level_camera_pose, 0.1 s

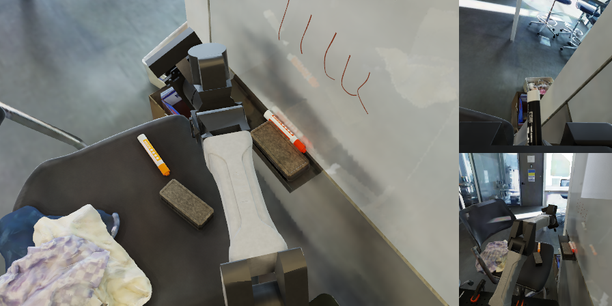R -65 631 516, -37 42 83, 79 -32 52, 16. Camera 829, 0 87 49, 100 0 0
R484658379463542583579468552016

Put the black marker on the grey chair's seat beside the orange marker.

R476667378456543579580478556000
